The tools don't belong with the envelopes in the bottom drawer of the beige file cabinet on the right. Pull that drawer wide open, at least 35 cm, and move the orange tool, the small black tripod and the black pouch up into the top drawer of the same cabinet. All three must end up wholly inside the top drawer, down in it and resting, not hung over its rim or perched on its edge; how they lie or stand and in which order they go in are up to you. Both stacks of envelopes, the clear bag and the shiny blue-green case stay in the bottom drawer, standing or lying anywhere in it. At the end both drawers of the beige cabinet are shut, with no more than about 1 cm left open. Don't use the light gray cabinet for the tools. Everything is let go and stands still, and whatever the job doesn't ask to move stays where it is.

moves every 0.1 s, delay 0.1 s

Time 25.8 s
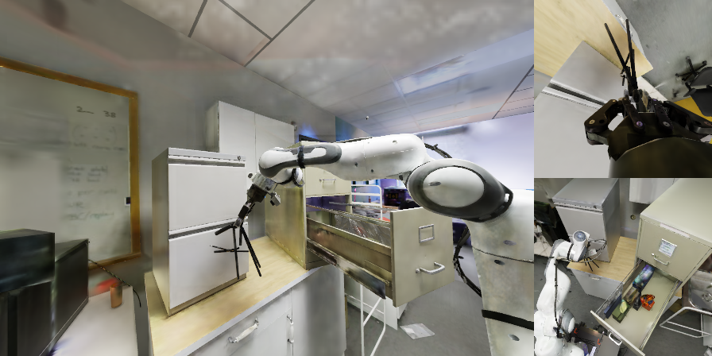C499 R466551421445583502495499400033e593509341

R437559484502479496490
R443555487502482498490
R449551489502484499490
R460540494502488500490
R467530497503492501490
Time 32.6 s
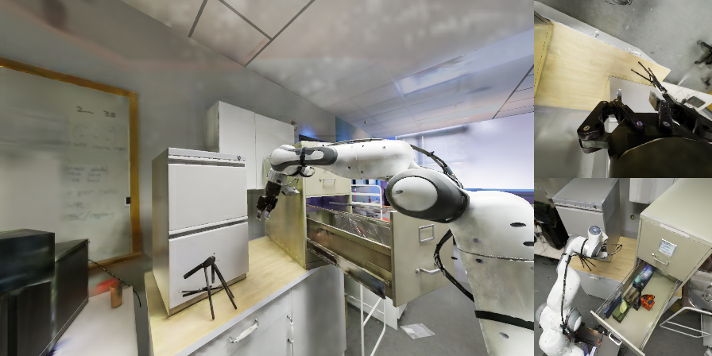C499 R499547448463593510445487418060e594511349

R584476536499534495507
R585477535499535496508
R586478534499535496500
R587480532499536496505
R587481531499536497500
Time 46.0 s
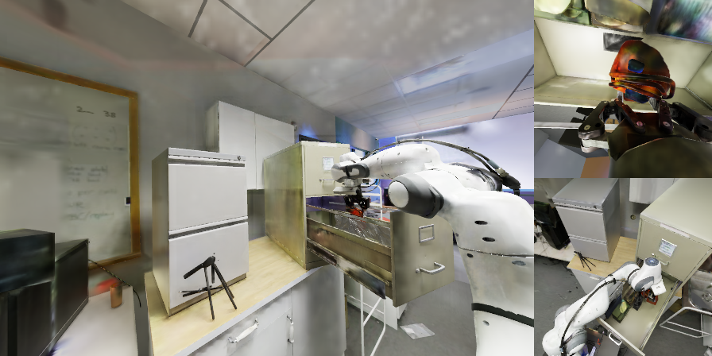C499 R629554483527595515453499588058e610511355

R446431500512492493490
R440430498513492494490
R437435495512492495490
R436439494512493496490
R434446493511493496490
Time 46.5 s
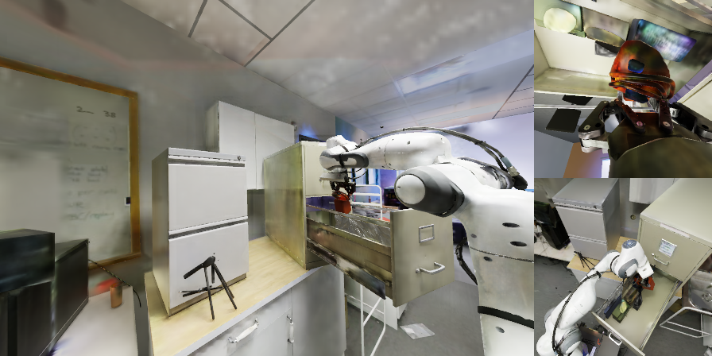C499 R609531483530589534443488581058e608508349

R432450493511493497490
R428458492510493498490
R424465491509493498490
R421483489505493499490
R420499487502494500490
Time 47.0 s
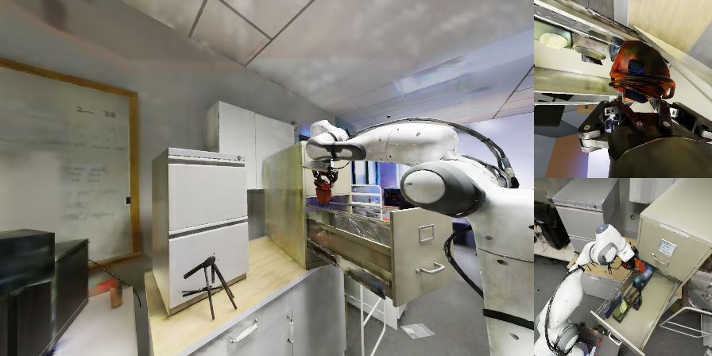C499 R581513479526583550433478571058e604507345

R423521487498496500490
R427536489495497499490
R432550491492499498490
R436559492491499498490
R439564492490500498490
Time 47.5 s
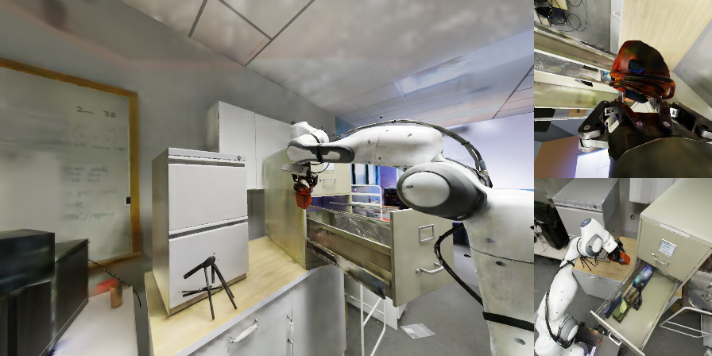C499 R549524470522585548428481567058e596509345

R441567490490500498490
R443568488489500499490
R443570486489500500490
R444571485489500501490
R444571485489501502490
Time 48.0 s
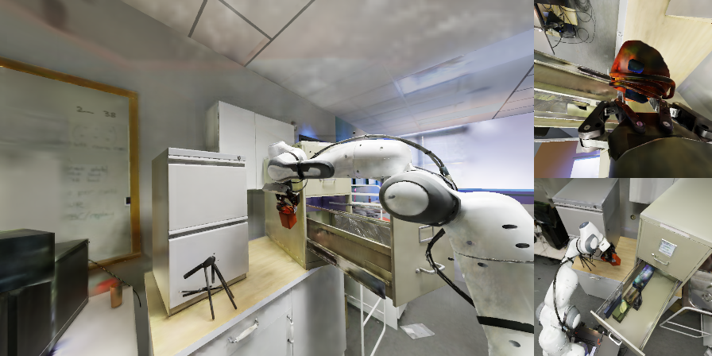C499 R529546466524589540426490567058e588513350

R444572485490501502490
R444572486491501503490
R444574486491501504490
R445574486491502504490
R446575485491503505490
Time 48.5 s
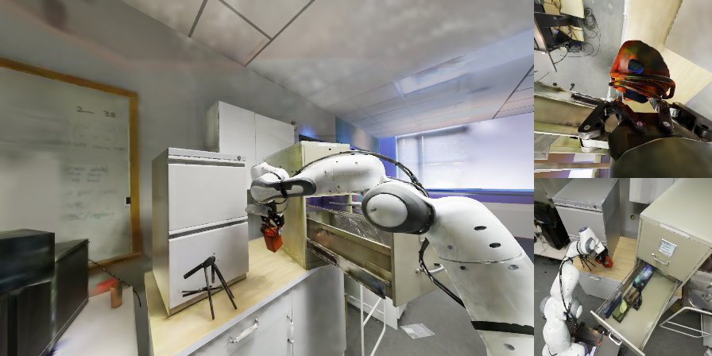C499 R508571458523592531426496567058e578519354

R447575484491504506490
R448575484489505508490
R450575483488506510490
R457569484486507512490
R462562486485508513490
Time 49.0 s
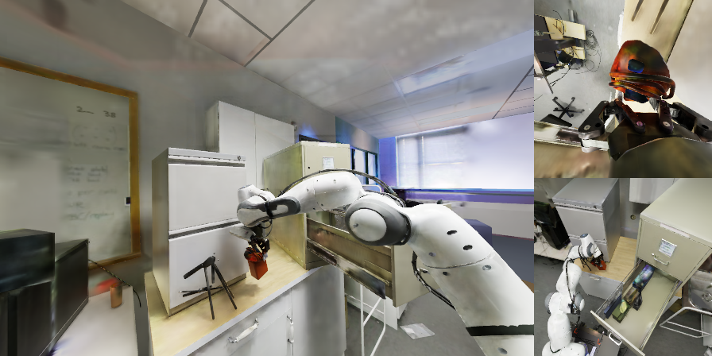C499 R490599451518596520428499569058e570528359

R471548488485508513490
R478537490485508513490
R486527494488507511490
R491521497490506508490
R495518498493504505490
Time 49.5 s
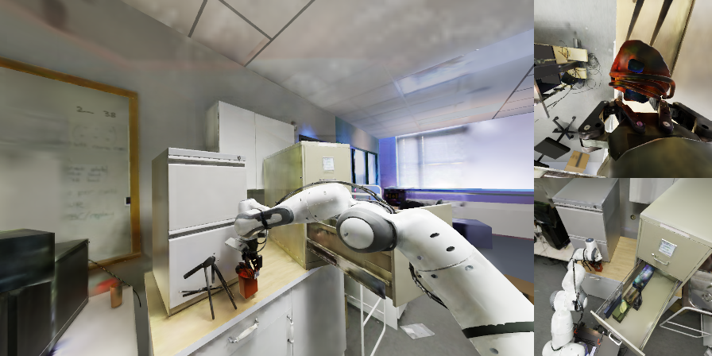C499 R481615446507600507432500574058e567533363

R496517497494503504490
R496513497495503504490
R497510496495503503490
R498507497495503503490
R498506497495503503490
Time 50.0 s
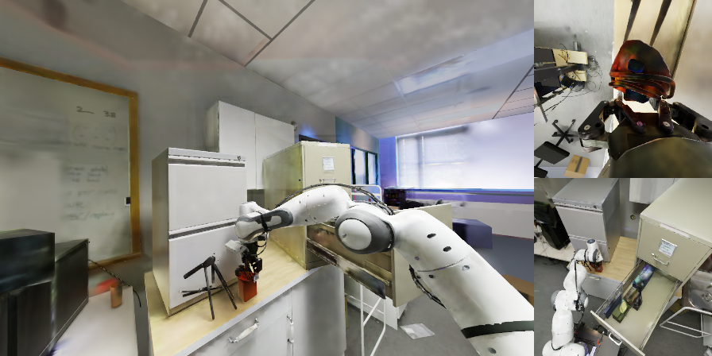C499 R480619447506600505433500574058e567534364

R498506497495503503490
R498506497495503503490
R499505498496502503490
R500504499497502502490
R499503499
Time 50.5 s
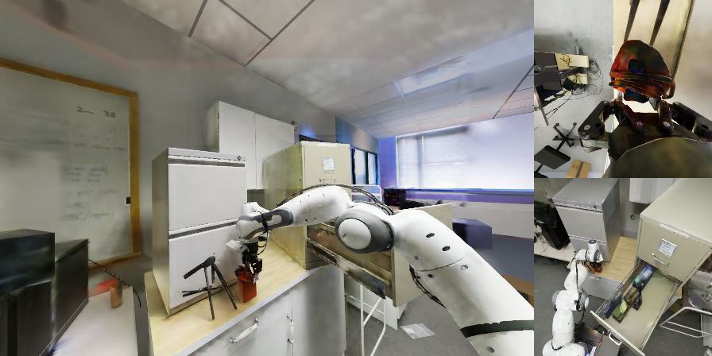C499 R480620446504600502434501575058e567535365

R499502499
R498501498
R498501498
R499501499
hold
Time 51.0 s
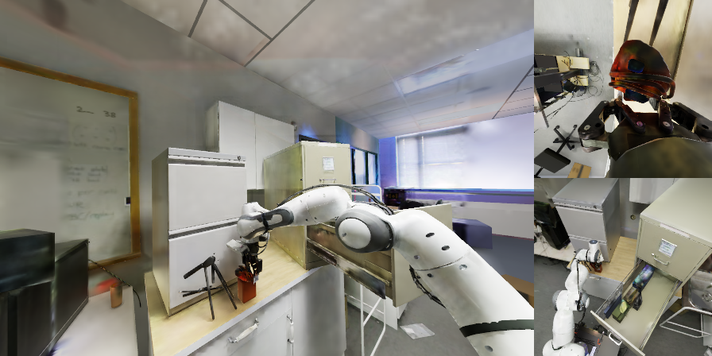C499 R480620446502600501435501576058e568535365

hold
hold
R500501500500500499526
R500501500500500499526
R500501500500500499526
R501502500500500499519
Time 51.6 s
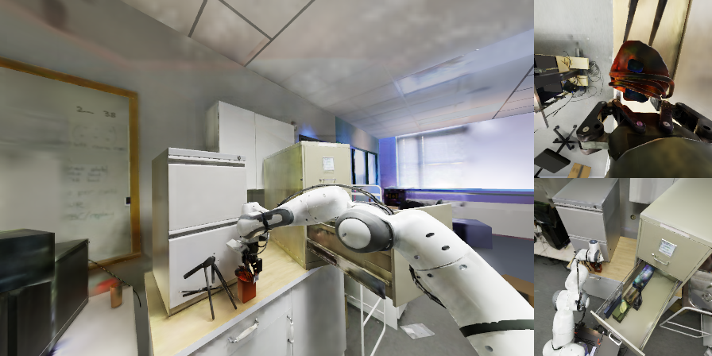C499 R479619446502600501435501576069e568535365

R502505499500500499510
R503505499
R503505499
R503503500
R503502500
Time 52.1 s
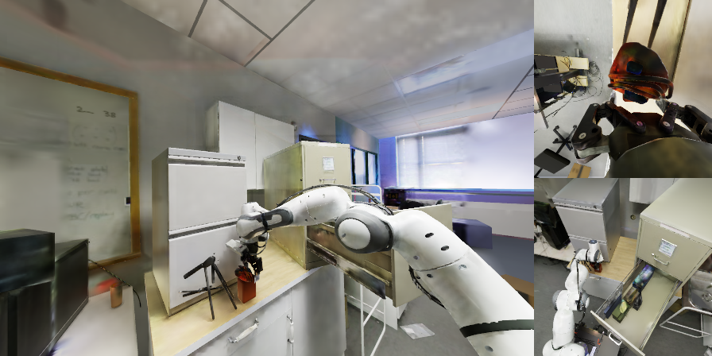C499 R479620446502600501435501576084e567535365

R503500500
R503500500
R502500500
hold
hold
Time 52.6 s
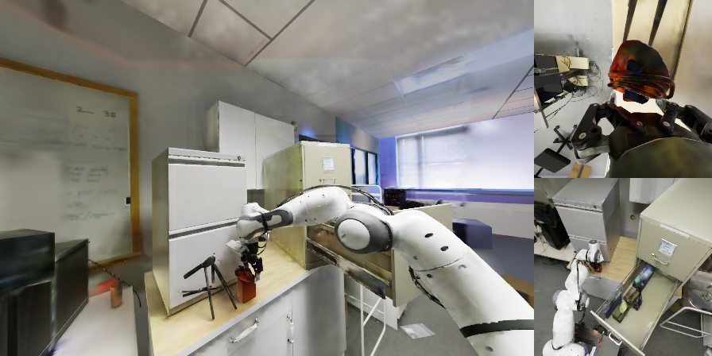C499 R480620446503600501435501576084e567535366

hold
hold
hold
hold
R501498500
R501498500
R501498500
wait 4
R501488501
R502475502
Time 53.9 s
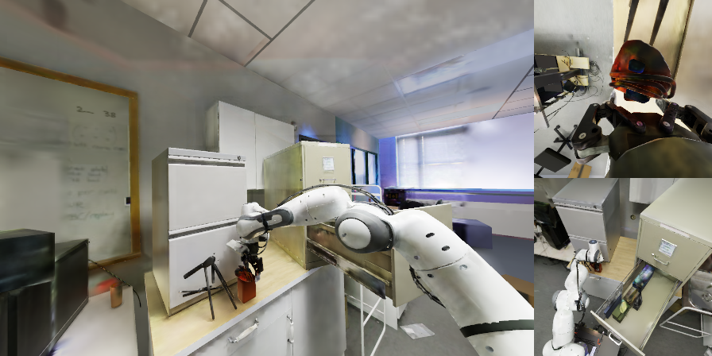C499 R480620446503600501435501576084e568534365

R513454505504496497500
R524437508507493494500
R537427511510488491500
R545423512512484489500
R552426512511482490500
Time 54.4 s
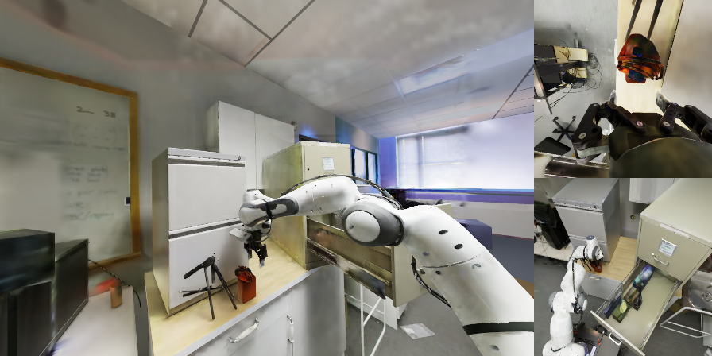C499 R486602449507599509431498572084e572528361

R557431511509481490500
R562436510507480491500
R565439510505479492500
R567441509504479493500
R569442509503480494500
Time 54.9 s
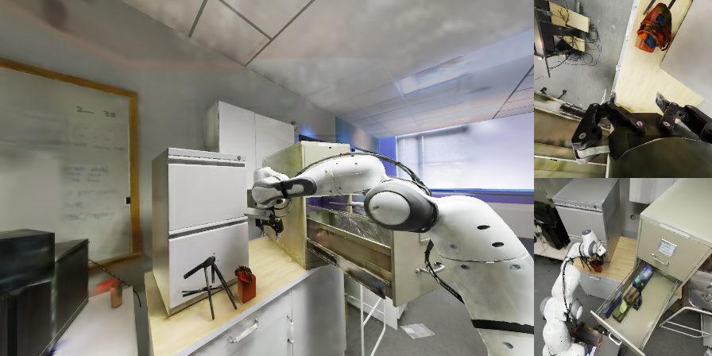C499 R506574455512596524417496555084e582517353

R570444509503481495494
R570445509503481495494
R571447509503481495493
R571449509504481495500
R572452509504482495495
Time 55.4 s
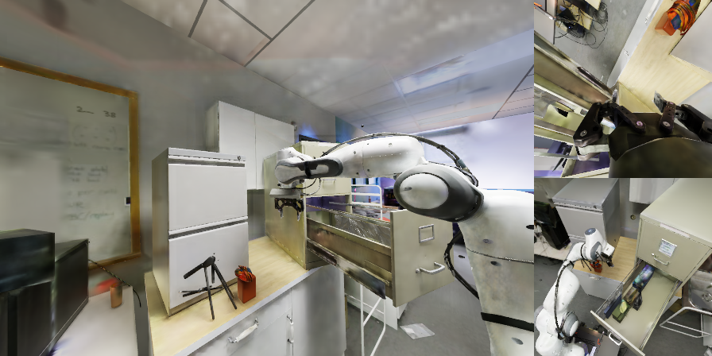C499 R532552460509595531407497536076e596509344

R573455509504483496500
R575461509504484496495
R576467510503485497500
R578478509502486499495
R578487510501487502500
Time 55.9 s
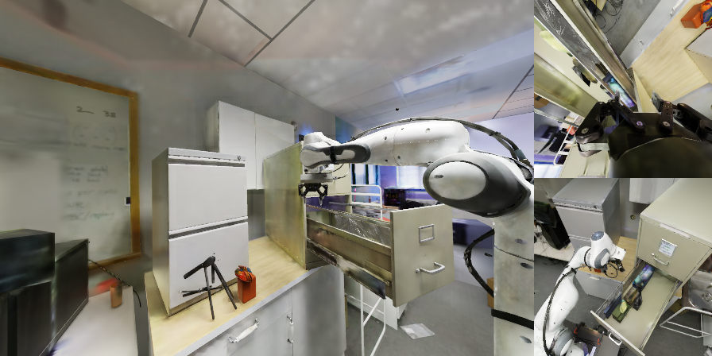C499 R563535464508593537402500521069e608505336

R578499508499487503495
R578507507498487503500
R574520504497485502500
R570530501495484502500
R560542496493479500500
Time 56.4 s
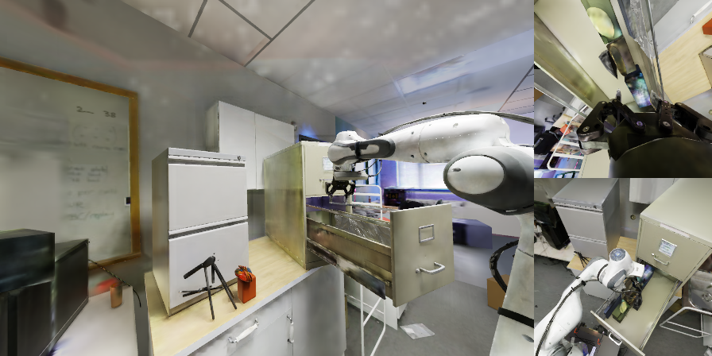C499 R599538465500594533400498507064e617503329

R553550492492475498500
R538552489492472497500
R525550488493470496500
R512539490495473497500
R505528492496477498500
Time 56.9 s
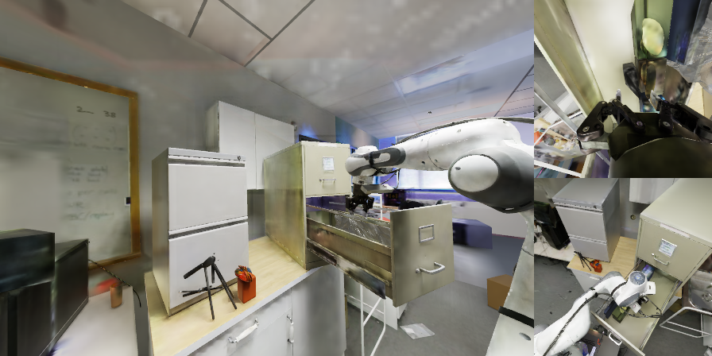C499 R617557460496598520402500480064e621503328

R500513497499484499500
R498502502501490500500
R497495505502494500500
R497492507503496501500
R497492508503497501500
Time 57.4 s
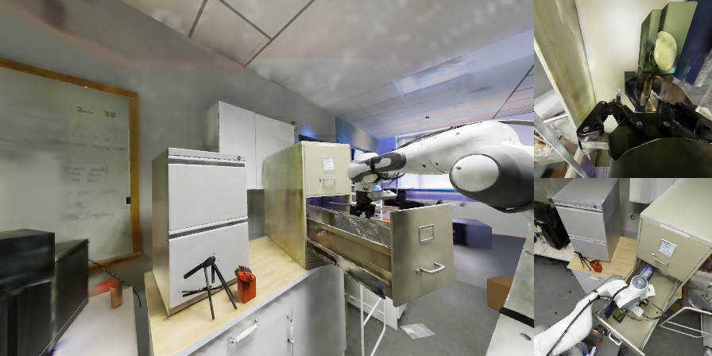C499 R618564457495599515406501467064e621504328

R497493508503497500500
R498494507502497500500
R498495505
R499496504
R500497504
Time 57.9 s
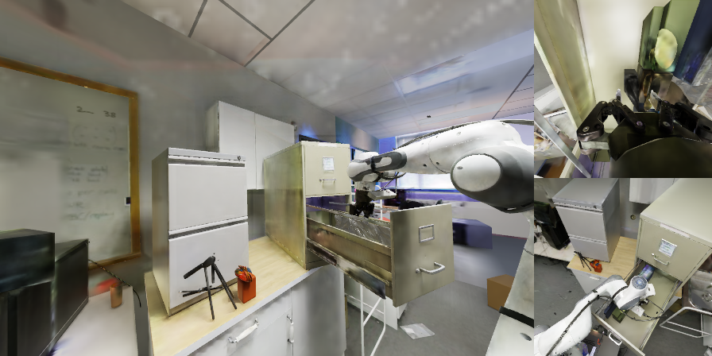C499 R617563458494598518407501464064e621503327

R501499503
R501500503
R501501502
R500501502
hold
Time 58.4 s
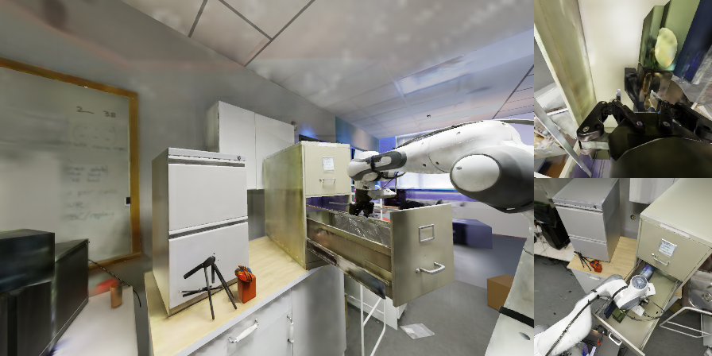C499 R617562459494598518407501464064e621503328

hold
hold
hold
R501500498
R500500498
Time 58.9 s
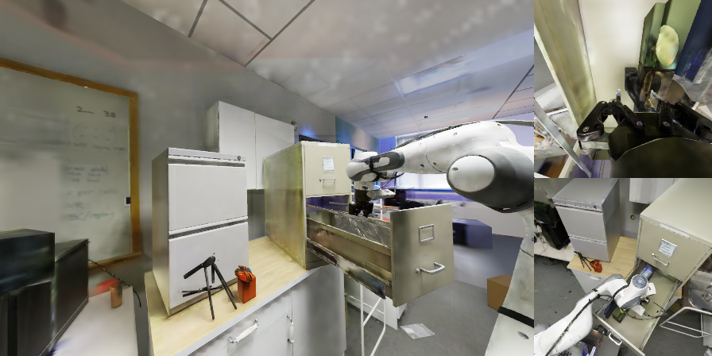C499 R617562459494598518407501464064e621504329

R500500497
R500500498
R500500498
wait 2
R500508500
R501516502
R501527504
R501536507
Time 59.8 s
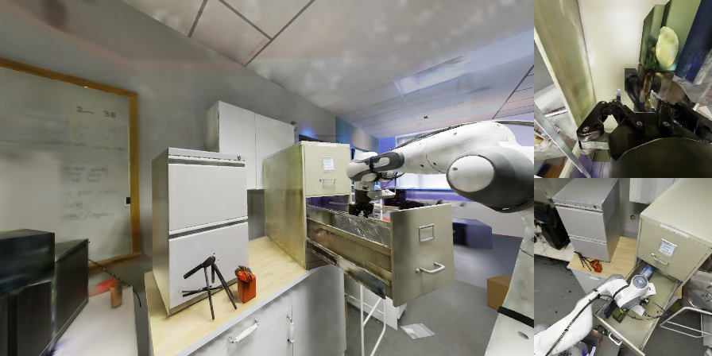C499 R617564459494598517407501464064e620504329

R500541509
R499542510
R505539511
R510534512
R513533512
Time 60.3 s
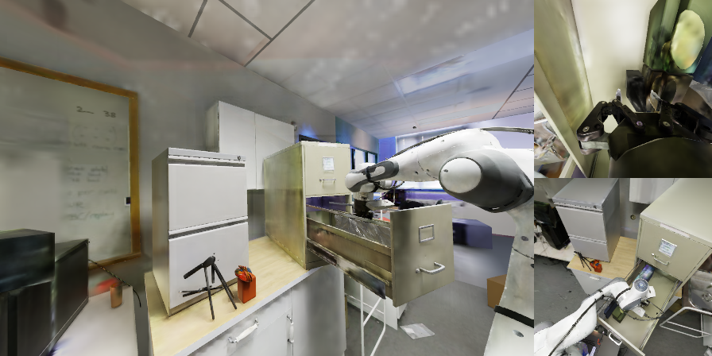C499 R618577462495599516407501464064e619504332

R514532512
R509529510
R505526508
R501519506
R499512504
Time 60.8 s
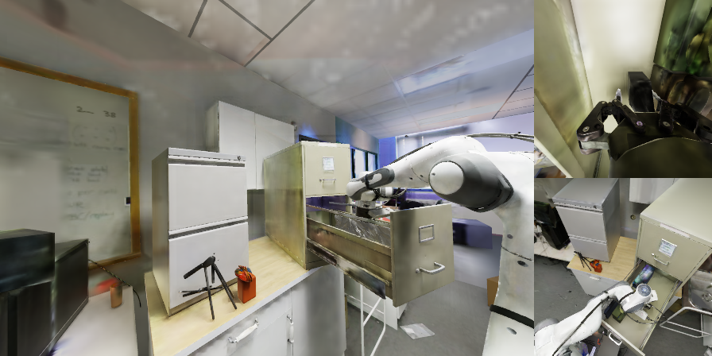C499 R622586464495599516407501464064e618504335

R499507503
R499505502
R499504502
R499504502
R499504501
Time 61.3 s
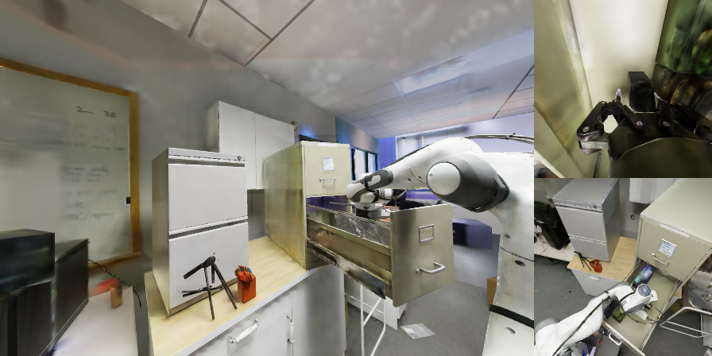C499 R622587465495599516407501464064e618505336

R499502500
hold
R499499498
R499498498
R498498498
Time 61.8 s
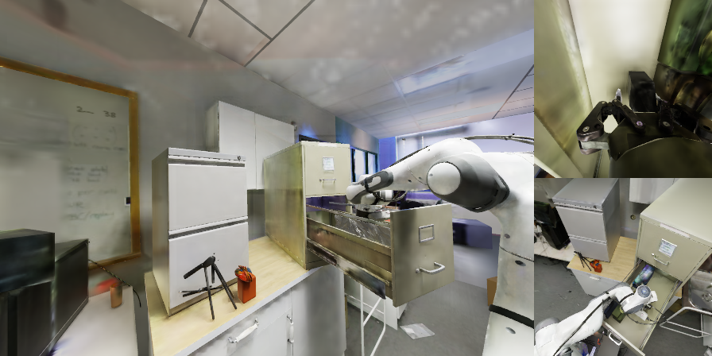C499 R622589466495598518407501464064e618505336

R498498499
R499499499
hold
hold
hold
R500500500500501500460
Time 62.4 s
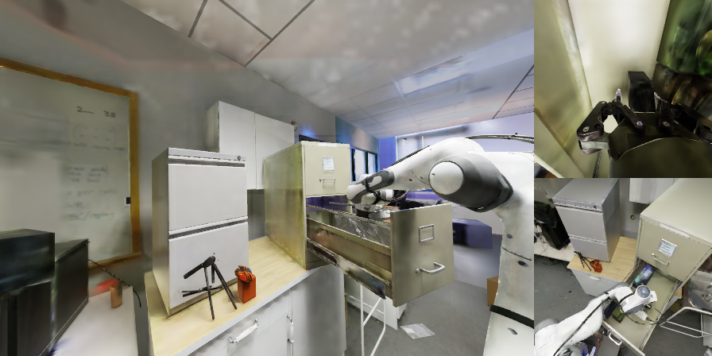C499 R622588465494598518407501464064e619504335

R500500500500501500460
R500500500500501500460
R500500500500501500460
R501500500500501500460
R501501500500501500463
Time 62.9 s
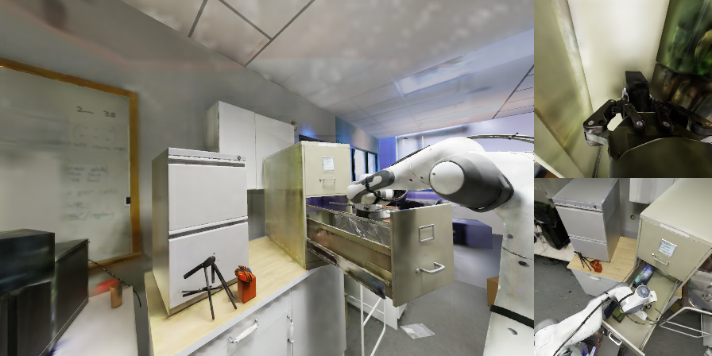C499 R621588465494598518407501464037e619504335

R500501500500501500464
R500501500500501500464
R500501500500501500464
hold
hold
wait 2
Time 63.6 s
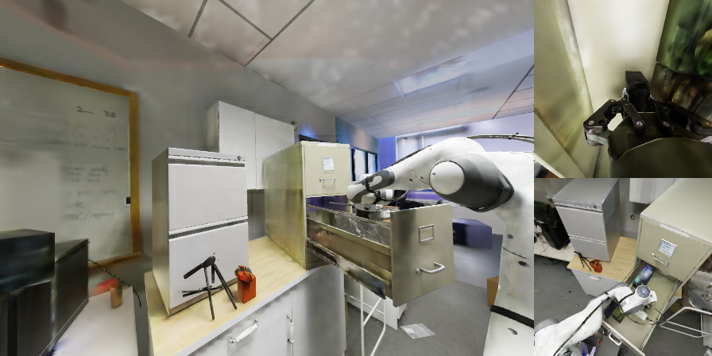C499 R621588465494598518407501464037e619504335

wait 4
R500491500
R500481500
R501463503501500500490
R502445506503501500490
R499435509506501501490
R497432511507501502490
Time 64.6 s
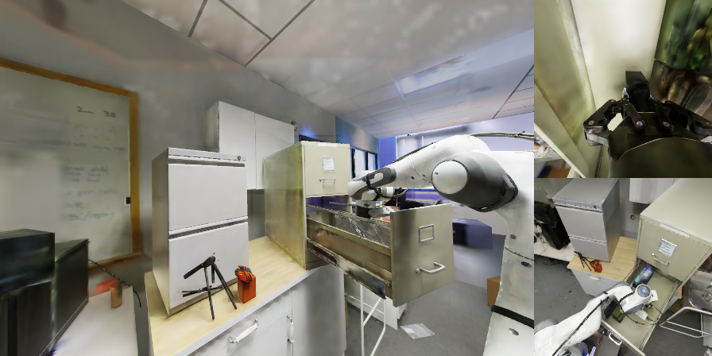C499 R622581466493598521406501465038e619504334

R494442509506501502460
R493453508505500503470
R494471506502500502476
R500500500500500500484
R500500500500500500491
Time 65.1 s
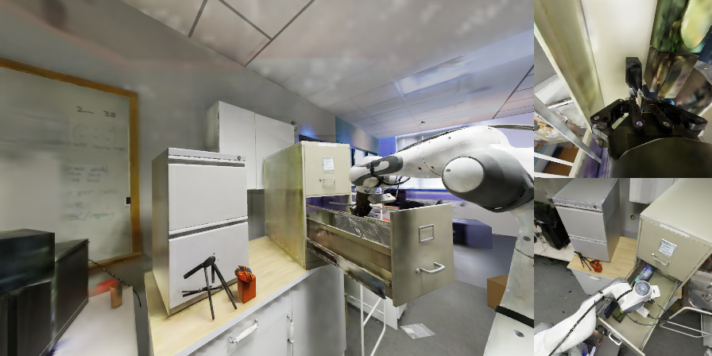C499 R620564470491595530406502467006e620504330

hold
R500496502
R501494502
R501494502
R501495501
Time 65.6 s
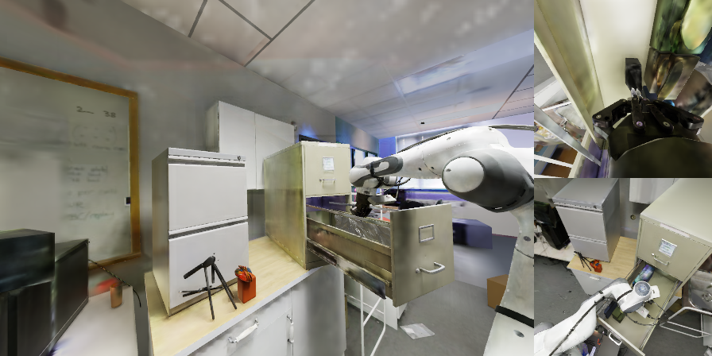C499 R620566469491595530406501467000e621504330

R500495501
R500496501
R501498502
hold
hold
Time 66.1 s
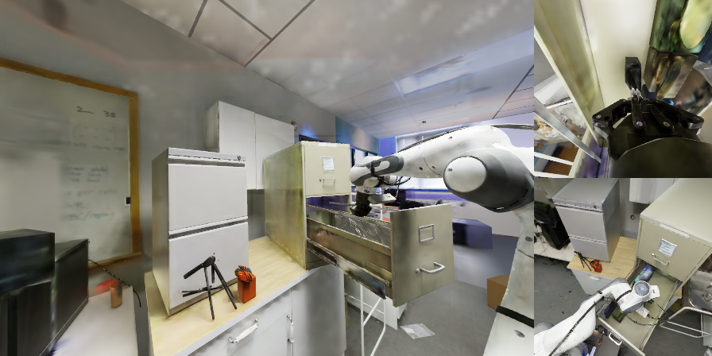C499 R620564469491595531406502467000e621504330

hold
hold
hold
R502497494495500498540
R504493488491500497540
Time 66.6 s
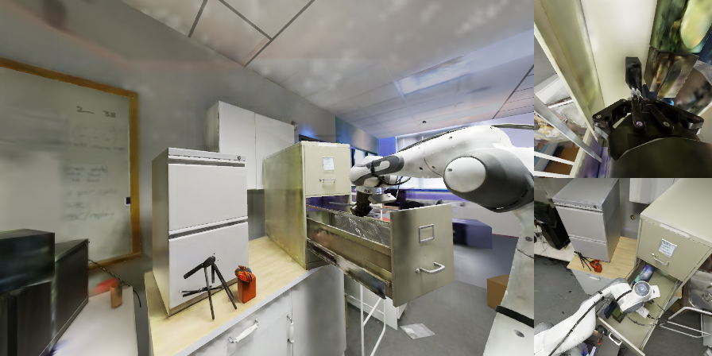C499 R620564469491595530406501467001e621504330

R505490484489500496540
R507488485489500495540
R507492491493500495540
R507496496496501496534
R507499498497501496526
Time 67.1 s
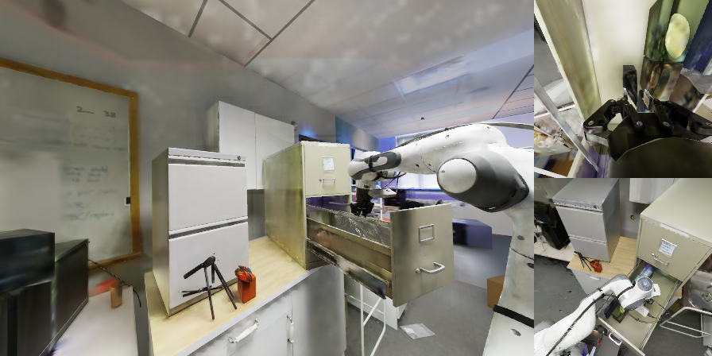C499 R620561464492598521406500466042e620504332

R507501498498501497517
R506501498498501497508
R505500498499501497500
R504500499
R502500499
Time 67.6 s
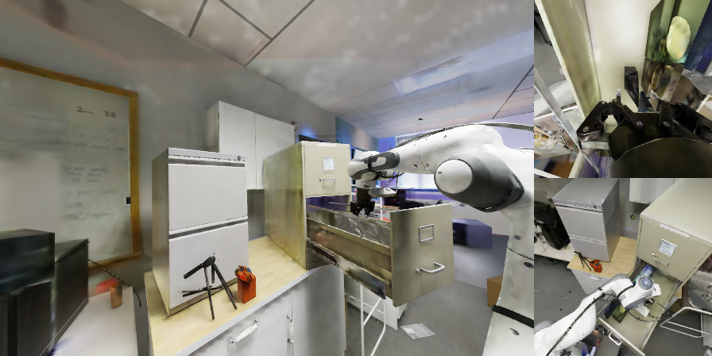C499 R622561464494598519406501466064e619504333

hold
hold
hold
hold
R504502499499504507500
R509504499499508514500
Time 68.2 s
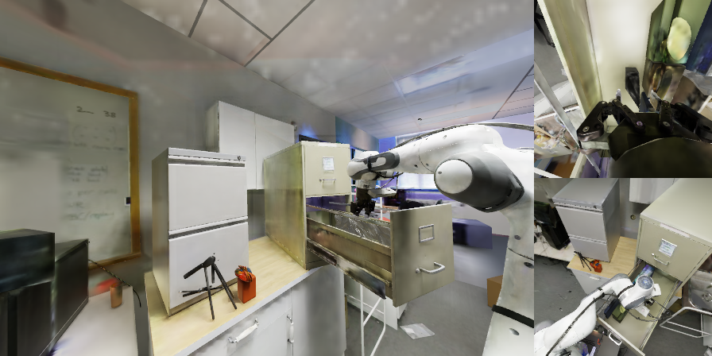C499 R622561464495598519406502467064e619504333

R511511500499511521500
R511518501500513525500
R502532505500508519500
R492544507501503511500
R484550512502499506500
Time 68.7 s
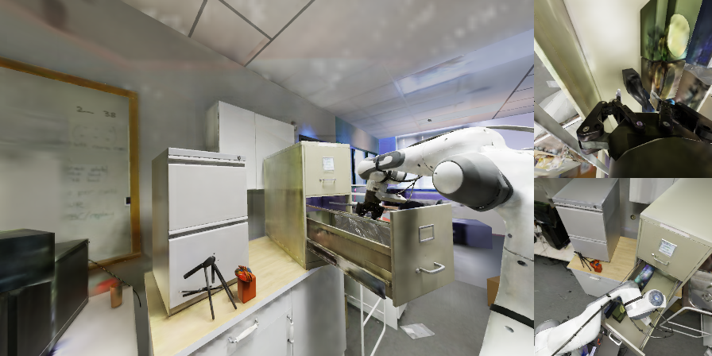C499 R627566463479596518403482481064e621504335

R480552513503498504500
R481546512503498503500
R484539510504498503500
R487529508504498503500
R489522506504498504500
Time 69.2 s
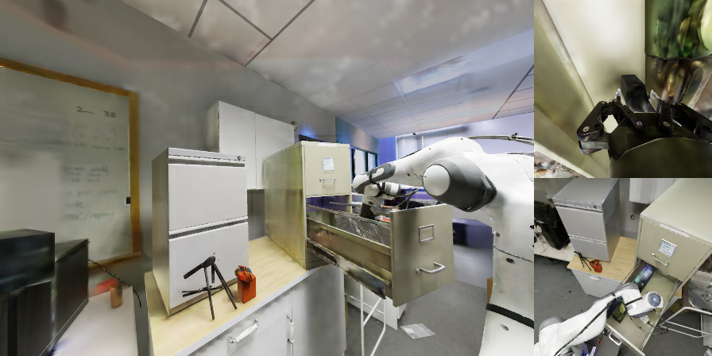C499 R622583467478596516403481482064e619505339

R492513504504498504500
R493506503504498504500
R494502503505498503500
R494501503505498503500
R494501502504498503500
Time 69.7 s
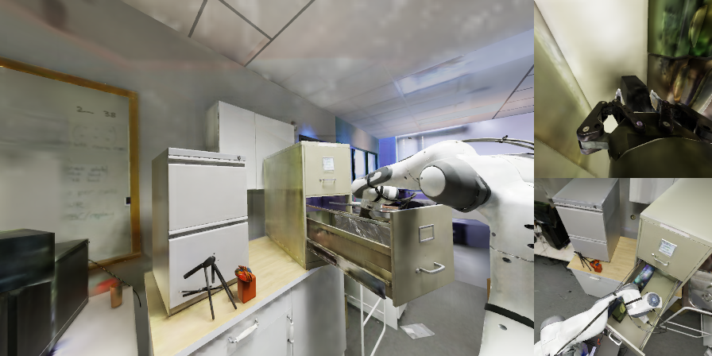C499 R621587468478596517404481481064e618505340

R494501501504498504500
R495501500503499503500
R498500499502499502500
R499499497
R500498497
